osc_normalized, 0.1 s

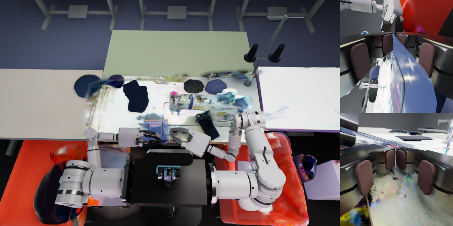R 429 4 20, 47 87 -13, 88 -47 0, 17. L 355 78 56, 4 -98 -17, -32 15 -93, 19. Camera -129 -10 1393, 46 2 -89, 2 -100 -1

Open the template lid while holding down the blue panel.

[0.000, 0.000, 0.000, 0.000, 0.000, 0.000, 0.66, -0.005, 0.026, 0.001, 0.007, -0.001, -0.021, 0.64]
